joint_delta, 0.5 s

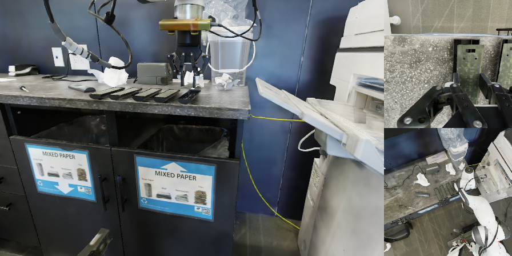R joints 2 41 -14 -80 10 119 -14, 711 -109 54, -4 1 -100, 1 100 1, 36. Camera 26 -262 149, 92 19 -33, 20 -98 1

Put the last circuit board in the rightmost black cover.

R504505495504501500500464
